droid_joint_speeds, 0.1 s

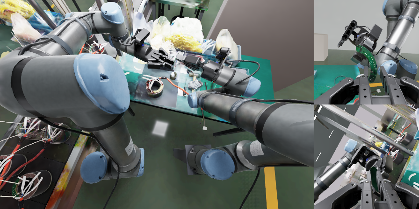R joints -79 -100 -137 57 139 60, 436 -107 357, 50 87 0, 42 -24 -87, 13. L joints -87 -115 -83 -161 33 172, 431 -71 322, -49 -87 0, -86 49 13, 24. Camera 76 0 751, 35 -1 -94, -2 -100 1

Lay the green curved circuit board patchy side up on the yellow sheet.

[0.00, 0.00, 0.00, 0.00, 0.00, 0.00, 0.99, -0.02, 0.01, -0.02, 0.00, -0.01, 0.00, 0.72]
